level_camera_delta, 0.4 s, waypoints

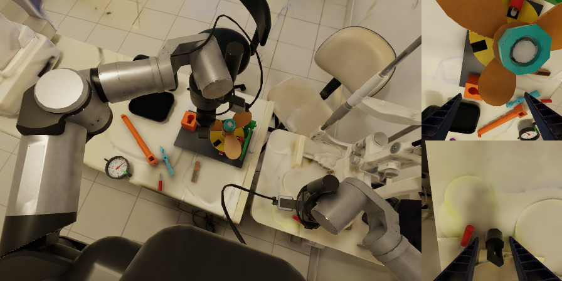R 310 769 28, 0 100 0, 14 0 99, 50. L -19 642 293, -1 100 -1, -5 -1 -100, 103. Camera 786, 0 94 33, 100 0 0

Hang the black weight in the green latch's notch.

R499502499500500500450 L500500500500500500501
